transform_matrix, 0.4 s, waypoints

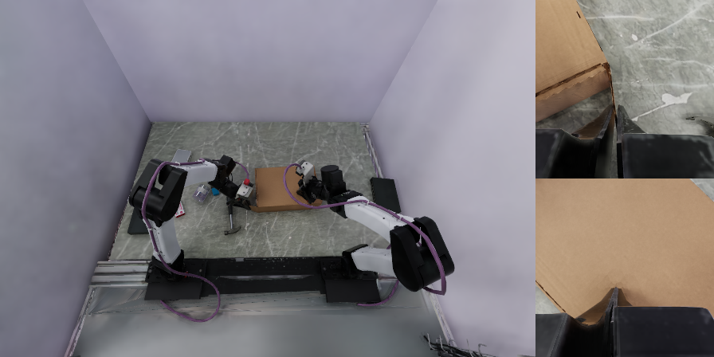R 282 -143 79, 53 61 -59, 77 -64 2, 0. L 235 56 38, -36 -77 -53, -91 41 3, 5. Camera -124 5 855, 52 -3 -86, -2 -100 2
right matrix: 0.366 0.766 0.528 0.282 0.460 -0.642 0.613 -0.143 0.809 0.018 -0.587 0.079; gripper: 0.000
left matrix: -0.192 -0.913 -0.359 0.235 -0.491 0.406 -0.771 0.056 0.850 0.028 -0.527 0.038; gripper: 0.005

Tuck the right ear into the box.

right matrix: 0.390 0.761 0.518 0.278 0.465 -0.648 0.603 -0.144 0.795 0.005 -0.607 0.074
left matrix: -0.179 -0.932 -0.315 0.235 -0.493 0.362 -0.791 0.049 0.851 0.014 -0.525 0.043; gripper: 0.004
